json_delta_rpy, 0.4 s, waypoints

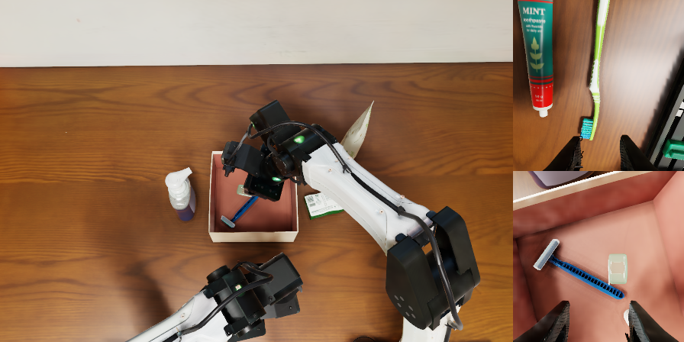R 360 41 115, 9 41 -91, 96 -28 -4, 38. L 109 64 101, 2 -3 -100, -98 -18 -1, 27. Camera 70 50 857, 39 -2 -92, -3 -100 1

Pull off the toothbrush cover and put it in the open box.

{"right": {"position": {"x": -56.7, "y": -112.8, "z": 44.4}, "rotation": {"roll": -4.7, "pitch": 0.4, "yaw": -10.8}}, "left": {"position": {"x": 28.3, "y": 115.9, "z": 44.5}, "rotation": {"roll": -9.0, "pitch": -1.8, "yaw": 23.1}, "grip": 0.30}}
